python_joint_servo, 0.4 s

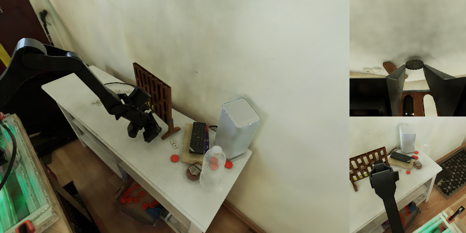R joints -14 144 74 18 7 -171, 501 -147 21, 56 -26 -79, 43 90 0, 29. Camera 188 -573 586, 51 52 -69, 71 -71 0
arm.servo_j([-0.247, 2.517, 1.296, 0.308, 0.118, -2.988])
arm.gripper.move(0.029)

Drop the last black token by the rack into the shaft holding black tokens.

arm.servo_j([-0.252, 2.480, 1.270, 0.299, 0.119, -2.987])
arm.gripper.move(0.025)
